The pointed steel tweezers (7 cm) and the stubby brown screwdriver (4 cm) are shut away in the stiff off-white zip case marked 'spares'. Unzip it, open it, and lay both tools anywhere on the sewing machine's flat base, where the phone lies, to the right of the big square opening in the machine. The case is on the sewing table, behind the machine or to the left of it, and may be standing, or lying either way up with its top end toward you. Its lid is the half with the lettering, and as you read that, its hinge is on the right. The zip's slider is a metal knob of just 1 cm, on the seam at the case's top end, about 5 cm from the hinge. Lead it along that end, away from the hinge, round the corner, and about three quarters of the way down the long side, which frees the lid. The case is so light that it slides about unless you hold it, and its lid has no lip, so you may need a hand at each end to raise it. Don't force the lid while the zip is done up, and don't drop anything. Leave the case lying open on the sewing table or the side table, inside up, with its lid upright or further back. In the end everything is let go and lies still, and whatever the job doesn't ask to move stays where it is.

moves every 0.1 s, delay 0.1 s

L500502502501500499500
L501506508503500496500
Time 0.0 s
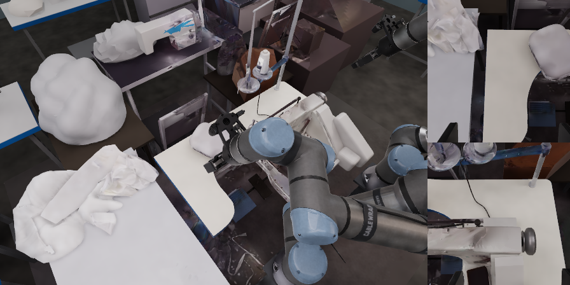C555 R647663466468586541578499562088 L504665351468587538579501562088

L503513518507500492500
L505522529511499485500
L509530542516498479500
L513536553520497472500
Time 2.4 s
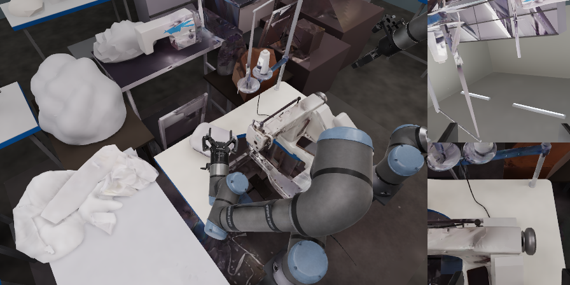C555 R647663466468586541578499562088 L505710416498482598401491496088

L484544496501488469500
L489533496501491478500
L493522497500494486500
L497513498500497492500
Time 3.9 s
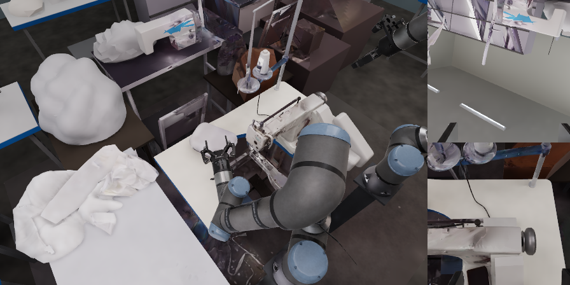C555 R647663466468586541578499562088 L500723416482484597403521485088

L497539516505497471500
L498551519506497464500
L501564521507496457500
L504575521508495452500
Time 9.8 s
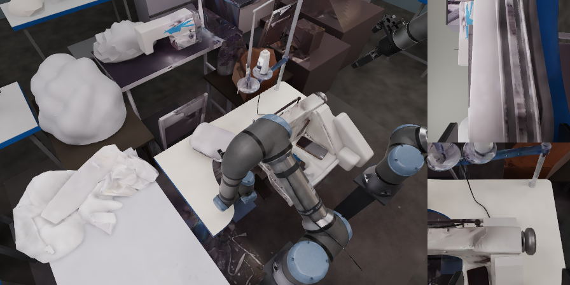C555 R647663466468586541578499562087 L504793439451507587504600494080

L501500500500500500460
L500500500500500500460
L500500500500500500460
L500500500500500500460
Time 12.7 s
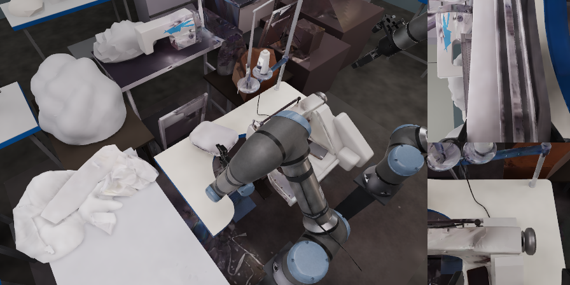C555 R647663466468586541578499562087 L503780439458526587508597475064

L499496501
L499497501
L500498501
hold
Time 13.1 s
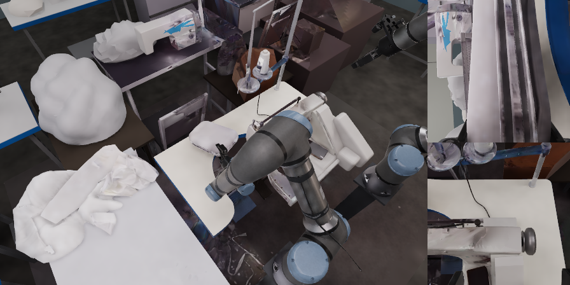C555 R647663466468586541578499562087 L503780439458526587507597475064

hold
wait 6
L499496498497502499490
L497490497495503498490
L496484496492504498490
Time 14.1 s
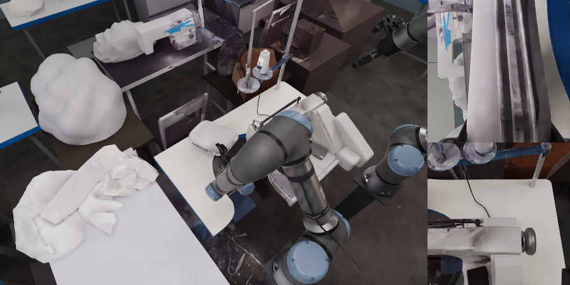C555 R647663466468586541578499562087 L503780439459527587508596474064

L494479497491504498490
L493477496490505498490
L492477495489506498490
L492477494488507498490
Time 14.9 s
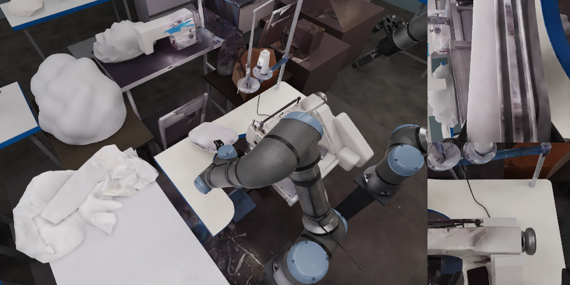C555 R647663466468586541578499562087 L500771436468543585508590457064

L491480494490511499490
L491480493489512500490
L491480493489512500490
L490479492488513500490
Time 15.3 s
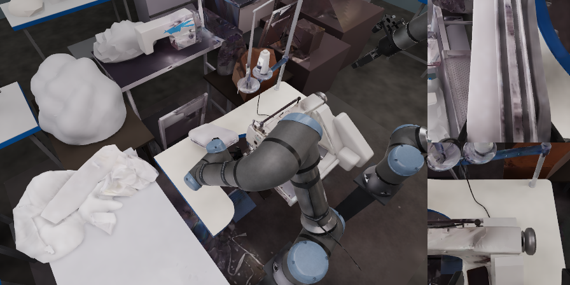C555 R647663466468586541578499562087 L498766435477551583504585448064

L491481493490512500490
L491481492489512500490
L491481492489513501490
L491481492488514501490
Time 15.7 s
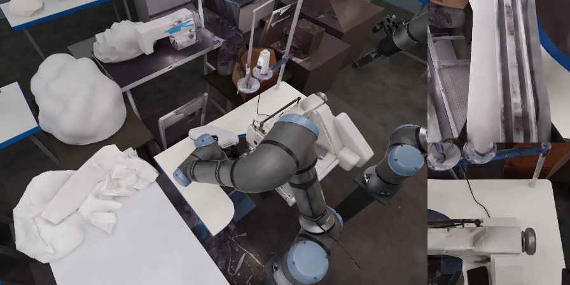C555 R647663466468586541578499562087 L496762433485559580498580440064

L493484493490511501490
L493484493489512501490
L493483493488513502490
L492482492487514502490
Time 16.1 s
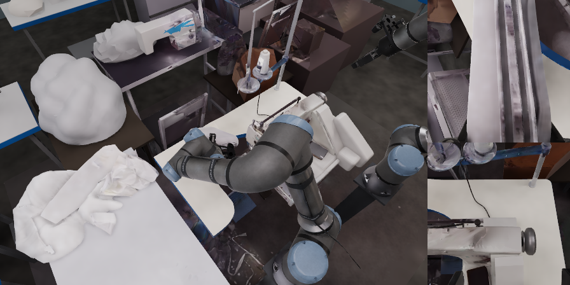C555 R647663466468586541578499562087 L494758431493566575491574434064

L492481491486516503490
L492480491485517504490
L493481491486516504490
L493481490485517505490
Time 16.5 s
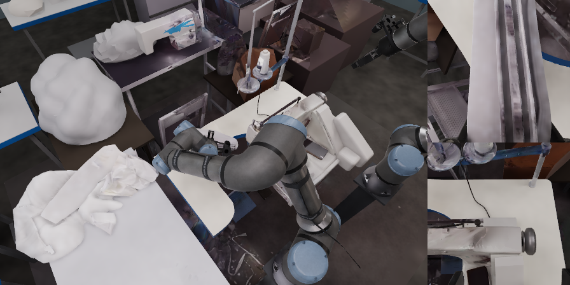C555 R647663466468586541578499562087 L492753430500574567479566427064

L493481489485518506490
L494483490486516505490
L495483490485517507490
L494483489485518507490
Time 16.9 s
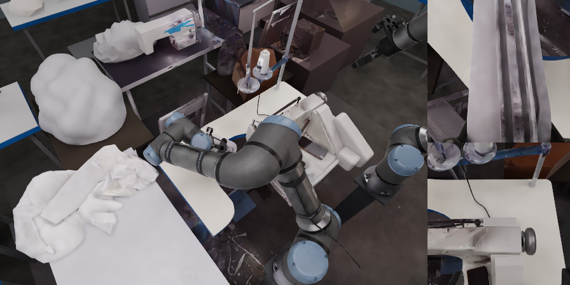C555 R647663466468586541578499562087 L490749427505582557466555424064

L496486490487515507490
L495486489486517508490
L495485488485519509490
L495485487484521511490
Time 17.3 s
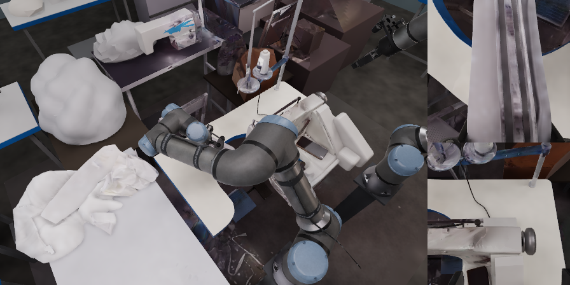C555 R647663466468586541578499562087 L489746425507588546453544424064

L495485486483523512490
L495486485484524514490
L495487485484524515490
L495488485485525516490
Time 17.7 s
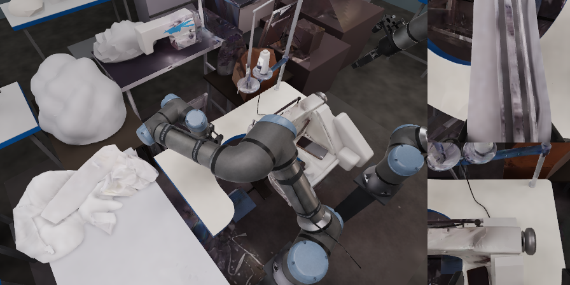C555 R647663466468586541578499562087 L488742421504594533435528429064

L495489485485525517490
L495490486486525518490
L495492487486524518490
L495493487488524519490
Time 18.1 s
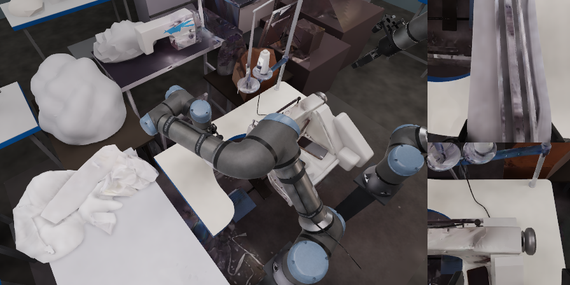C555 R647663466468586541578499562087 L486740418496598521419509442063

L494493488489524520490
L494495489490524520490
L495498488491524521490
L495500489492524521490
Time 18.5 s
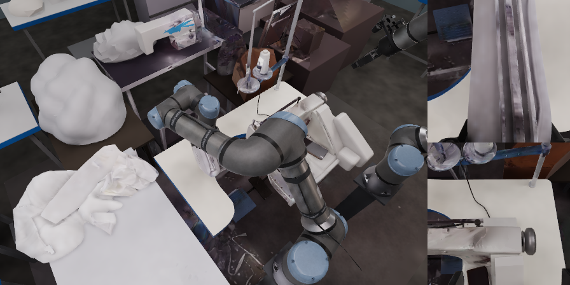C555 R647663466468586541578499562087 L485739415484598514409491459063

L495502489493524522490
L495503489494525522490
L496505489495525522490
L496506489496525523490
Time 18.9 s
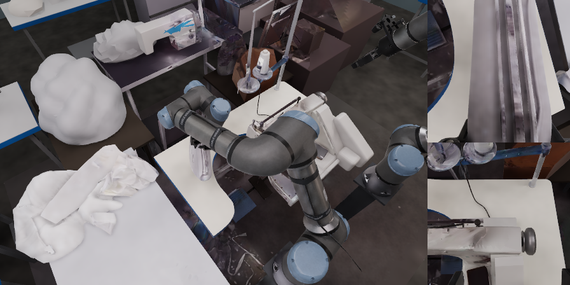C555 R647663466468586541578499562087 L484740413469594514406472480063

L496507489497524523490
L496508490499524523490
L496509490500524523490
L496511490501524523490
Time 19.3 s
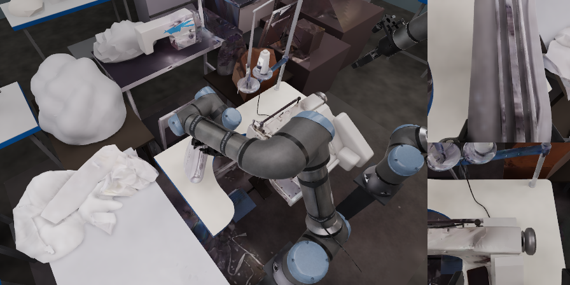C555 R647663466468586541578499562087 L482742411455587520411454499063

L497512490502524523490
L496513490503524523490
L497514490504524522490
L497515491506524522490
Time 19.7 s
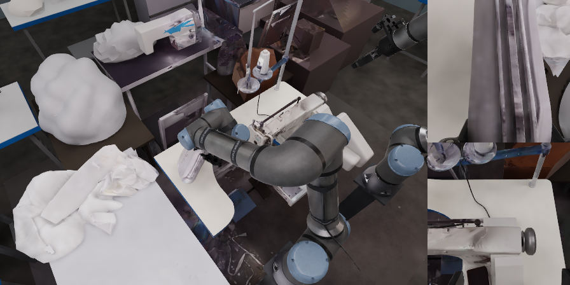C555 R647663466468586541578499562087 L482746409445577532423438515063

L498516491507524522490
L498517491508524521490
L499517491509524521490
L499518491510524521490
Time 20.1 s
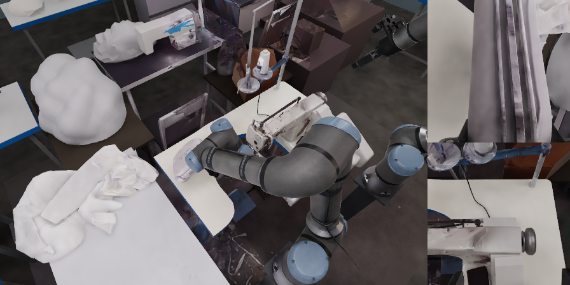C555 R647663466468586541578499562087 L481750407440565548439425525063

L499518491511524520490
L500513493509518516490
L500513494509517515490
L501512494509517514490
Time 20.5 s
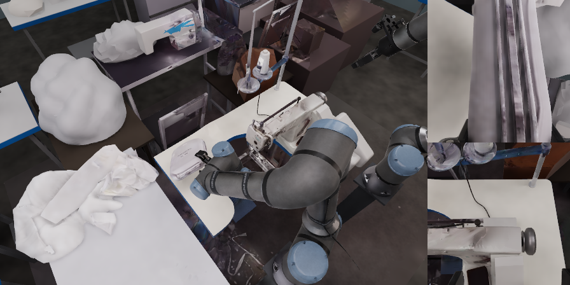C555 R647663466468586541578499562087 L481755405442551563456415528063

L501511495508515512490
L501513495508515511490
L501513495508514510490
L501513495508513509490
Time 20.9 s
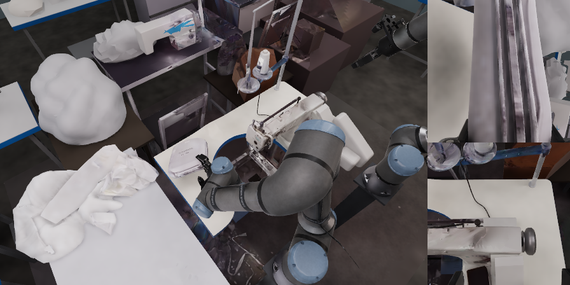C555 R647663466468586541578499562087 L481757404446540574468409526063

L501512496508512508490
L501511496507511507490
L501510496507510506490
L501510496506509506490
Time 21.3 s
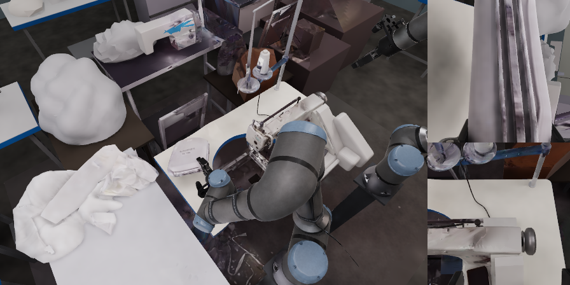C555 R647663466468586541578499562087 L481760403451532581477405523063

L501509497506509505490
L501508497505508505490
L501508497505507504490
L501506498504506503490
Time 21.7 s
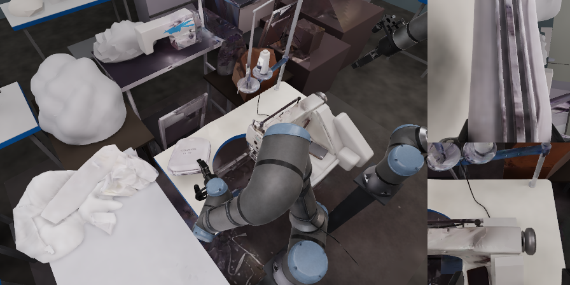C555 R647663466468586541578499562087 L481762403456526586482404520063

L501506498504505503490
L501505498503505502490
L501505498503504502490
L501505498503504502490
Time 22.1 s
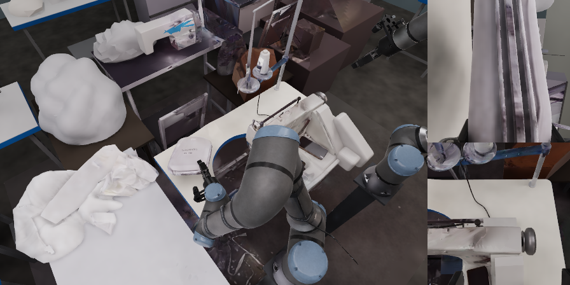C555 R647663466468586541578499562087 L481763403459522589485403517063

L501505498503504502490
L501505498503504502490
L501505498503504502490
L501504498503503502490
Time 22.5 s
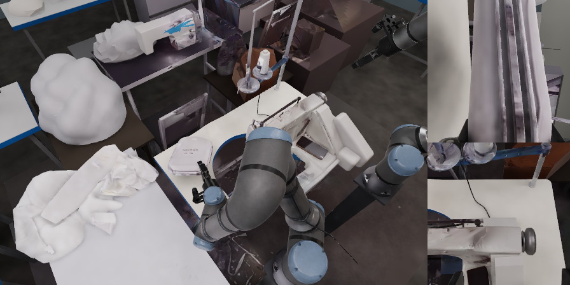C555 R647663466468586541578499562087 L481764402462519590488402515063

L501504499503503502490
L501504499503503502490
L500504499502503501490
L500504499502504501490
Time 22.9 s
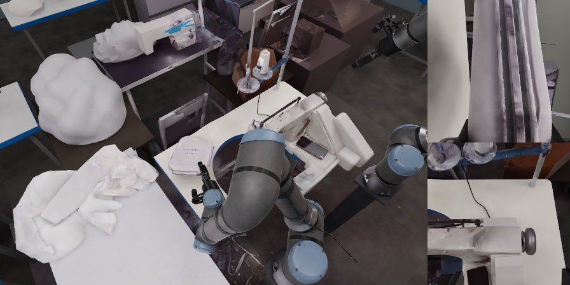C555 R647663466468586541578499562087 L482765402464516592490401513063

L500504498502504501490
L500503499502503501490
L500503499
hold
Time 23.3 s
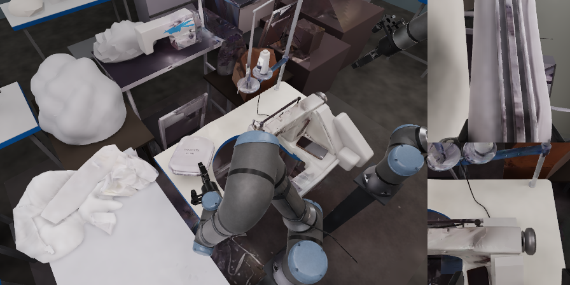C555 R647663466468586541578499562087 L482766402466514593491401512063

hold
hold
hold
hold
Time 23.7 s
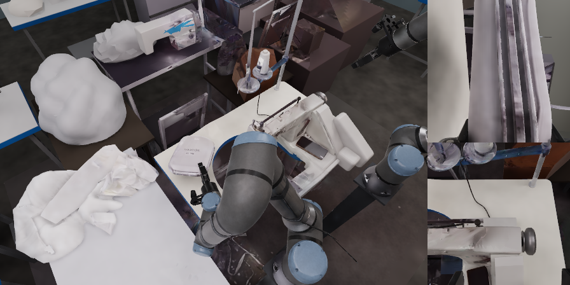C555 R647663466468586541578499562087 L482766402467514593491401511063

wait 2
L499498501501501500490
L496496504504504501490
L493493507507510501490
L489491508510516501490
L488492507512523501490
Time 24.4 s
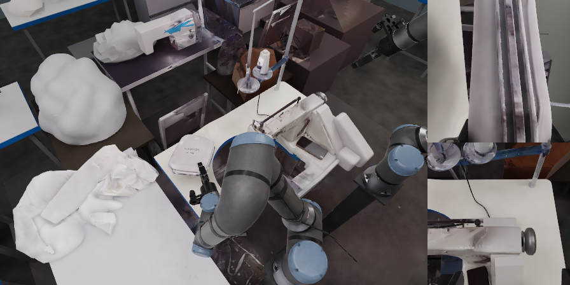C555 R647663466468586541578499562087 L481765403471510595492401508063

L488498502512528502490
L490508493509533502490
L492520483505535503490
L493533473499536503490
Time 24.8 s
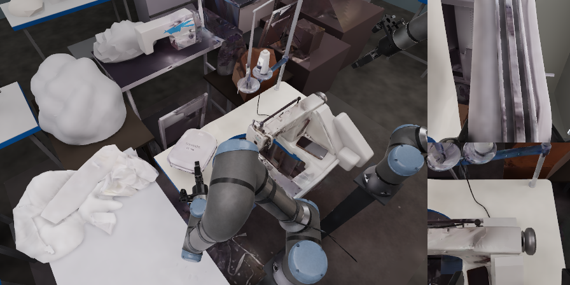C555 R647663466468586541578499562087 L478765403495500600495400500063

L493544465495534503490
L493550461491531503490
L493550461489525503490
L493541468490519503490
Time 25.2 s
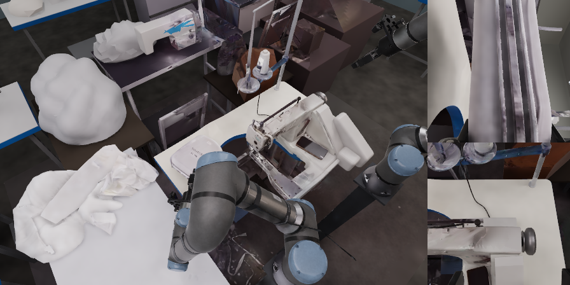C555 R647663466468586541578499562087 L477775395522504597498400504063

L495529478493512502490
L496517487496507501490
L498509493498503501490
L499504497
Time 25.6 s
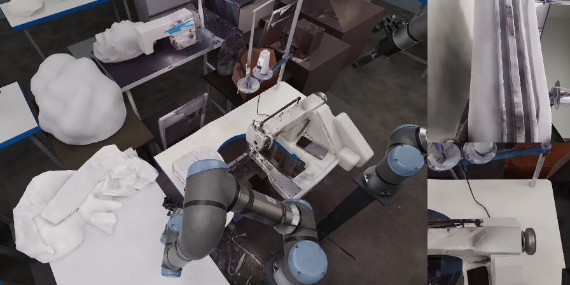C555 R647663466468586541578499562087 L476781390532510594500401510063

L499502499
hold
hold
hold
